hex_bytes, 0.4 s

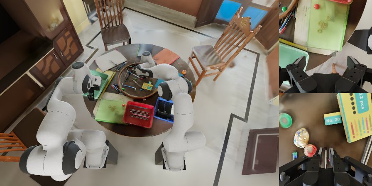R 63 1207 875, 0 100 -1, -62 0 -78, 15. L -327 948 528, 2 100 -1, -1 -1 -100, 85. Camera 1257, 1 87 50, 100 -1 0

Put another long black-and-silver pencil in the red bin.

80580483A800800800D30800800800800800800004
